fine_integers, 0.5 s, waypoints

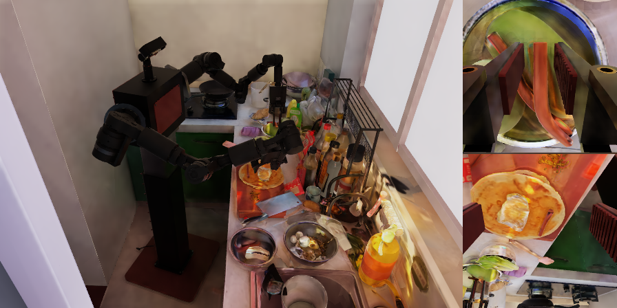R 511 -84 197, -28 41 -87, -83 -56 0, 85. L 426 493 105, 11 -26 -96, -92 -39 0, 26. Camera 781 -1239 1084, -28 77 -56, 94 35 0
51085,-8392,19692,-24935,13327,6617,8481,42637,49255,10527,24721,-16376,3525,2648

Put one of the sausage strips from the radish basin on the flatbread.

50931,-8230,19569,-24952,13319,6601,8532,42564,49077,9970,24597,-16518,3450,2575
